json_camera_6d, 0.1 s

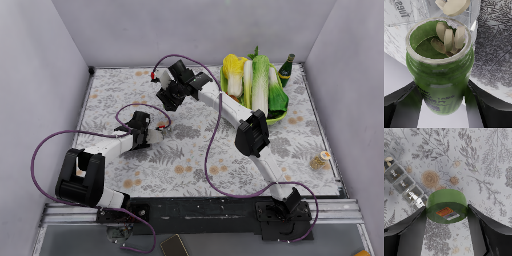R -97 -104 1006, -63 14 76, 38 -79 47, 49. L -277 43 1028, -24 2 97, 17 99 3, 49. Camera 950, -2 -51 -86
{"right": {"position": [-0.097, -0.104, 1.006], "rotation": [-0.672, -0.590, -0.447, 0.385, -0.794, 0.470], "gripper": 0.049}, "left": {"position": [-0.277, 0.043, 1.028], "rotation": [0.956, -0.167, 0.240, 0.166, 0.986, 0.025], "gripper": 0.049}}

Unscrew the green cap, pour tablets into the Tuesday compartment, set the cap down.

{"right": {"position": [-0.097, -0.104, 1.006], "rotation": [-0.672, -0.590, -0.447, 0.385, -0.794, 0.470], "gripper": 0.005}, "left": {"position": [-0.289, 0.038, 1.021], "rotation": [0.941, -0.203, 0.270, 0.196, 0.979, 0.053], "gripper": 0.006}}
